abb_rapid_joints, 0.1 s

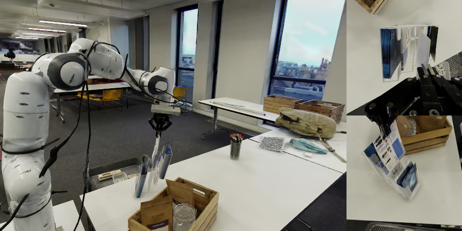R joints 6 8 7 -103 4 106 -52, 560 140 330, -11 5 -99, -89 44 13, 2. Camera 31 -725 715, 56 78 -26, 82 -58 3
MoveAbsJ [5.5,8.4,7.0,-102.9,3.9,106.1,-51.7], vmax, fine, tool0;
g_MoveTo 2.2;

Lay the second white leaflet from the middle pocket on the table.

MoveAbsJ [5.5,8.3,7.0,-103.0,3.9,106.1,-51.7], vmax, fine, tool0;
g_MoveTo 0.0;
